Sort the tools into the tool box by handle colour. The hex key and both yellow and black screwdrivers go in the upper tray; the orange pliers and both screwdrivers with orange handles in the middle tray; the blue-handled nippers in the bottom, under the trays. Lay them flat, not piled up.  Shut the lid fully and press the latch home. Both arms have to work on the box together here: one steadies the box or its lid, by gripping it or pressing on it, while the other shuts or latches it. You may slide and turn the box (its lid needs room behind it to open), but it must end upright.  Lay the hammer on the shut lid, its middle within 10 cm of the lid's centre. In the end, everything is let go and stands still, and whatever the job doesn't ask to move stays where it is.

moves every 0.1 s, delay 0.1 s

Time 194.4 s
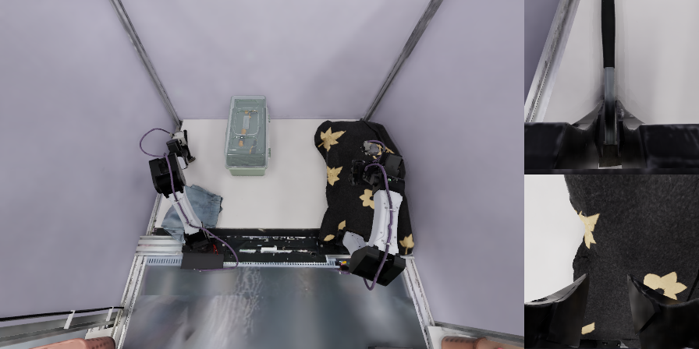C560 R596697360495571570600500507049 L386744427480553582597500523012

L500502498498500500488
L500502498498500500488
L500491498
L500479498
L500462498
L500444501
L501432508503501502490
L501421518508501503490
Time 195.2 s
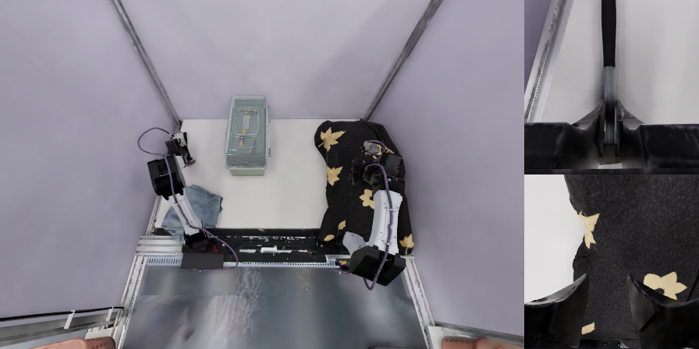C560 R596697360495571570600500507049 L387743422481562576597499525012

L515404530513502504490
L528388541517503505490
L542372549521504505490
L553362553525506504490
L556361547526506503490
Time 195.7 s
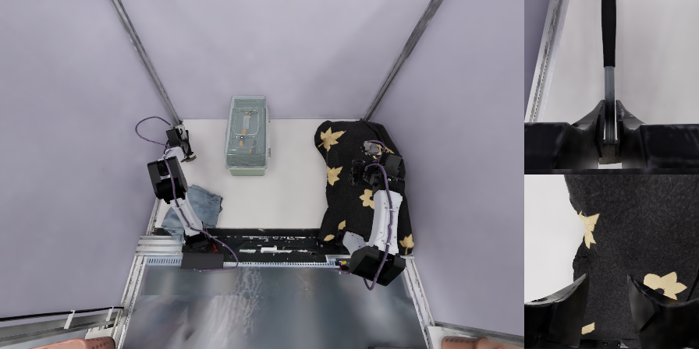C560 R596697360495571570600500507049 L395729422482569570597501524012

L555366538526505503490
L553372529524505503490
L555374524524507504490
L560374518525510505490
L564373514526512506490
